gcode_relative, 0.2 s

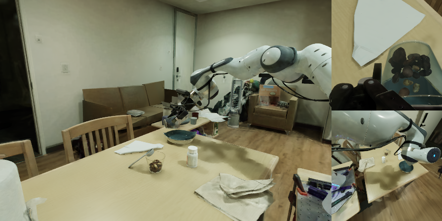R 792 -180 136, 47 59 -65, 78 -62 1, 72. Camera 210 756 469, 53 -81 -24, -83 -55 1

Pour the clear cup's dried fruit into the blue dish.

G91 G1 X-3.0 Y-4.9 Z-2.5 A5.3 B-4.4 C-0.4 S31.8
